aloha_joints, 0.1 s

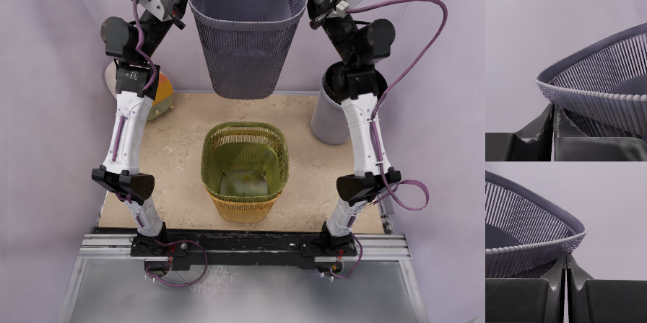R joints 13 104 132 11 -29 -13, 442 -130 662, 56 62 55, 41 -79 47, 0. L joints -13 104 133 12 29 12, 443 128 665, 55 -62 56, -40 -78 -47, 0. Camera -163 13 952, 48 -1 -88, 0 -100 1
[-0.220, 1.823, 2.324, 0.217, 0.505, 0.212, 0.00, 0.220, 1.809, 2.312, 0.189, -0.506, -0.227, 0.00]

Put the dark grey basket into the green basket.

[-0.260, 1.660, 2.174, 0.179, 0.583, 0.221, 0.00, 0.260, 1.649, 2.164, 0.151, -0.577, -0.245, 0.00]
